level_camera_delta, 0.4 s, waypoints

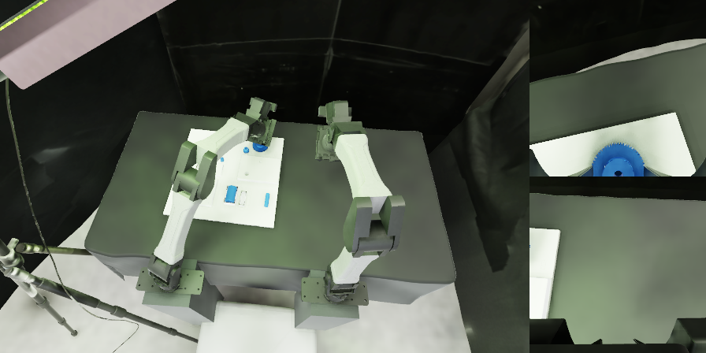R 203 781 537, 3 86 50, 100 0 -6, 32. L -11 897 698, 21 79 58, 94 0 -33, 53. Camera 932, 1 86 52, 100 -1 0

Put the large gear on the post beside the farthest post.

R500500500500500500499 L499500498499500501501
